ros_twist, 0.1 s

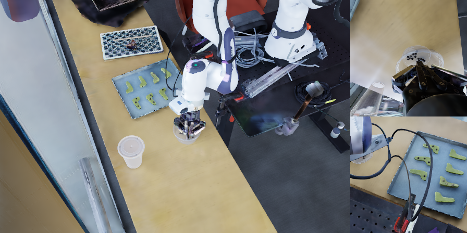R 509 181 16, 13 22 -97, -83 55 2, 6. Camera 849 869 1241, -22 -54 -82, -93 38 0

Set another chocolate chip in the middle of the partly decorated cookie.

twist: {linear: {x: 0.000, y: 0.000, z: 0.000}, angular: {x: 0.00, y: 0.00, z: 0.00}}
gripper: {position: 0.000}
